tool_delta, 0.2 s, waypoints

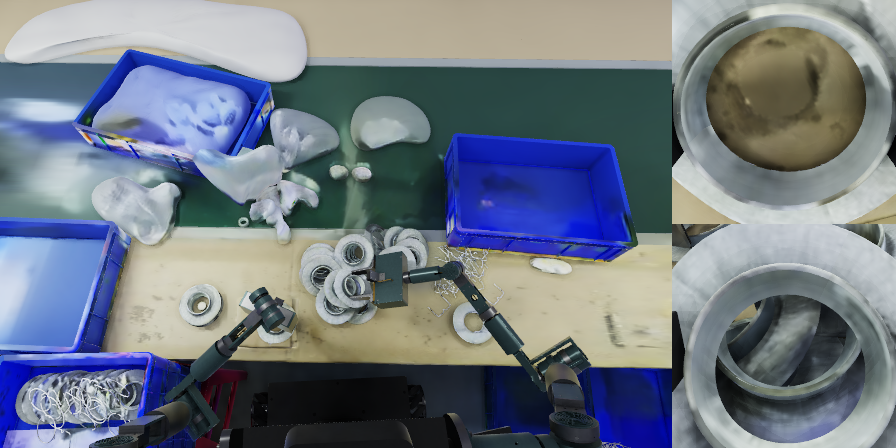R 60 1190 371, -87 49 2, 8 10 99, 73. L -185 1248 275, 0 100 0, 91 0 -41, 73. Camera 1282, 0 90 43, 100 0 0

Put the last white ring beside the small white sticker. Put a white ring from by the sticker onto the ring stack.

R500500500500500500490 L500500500500500500490
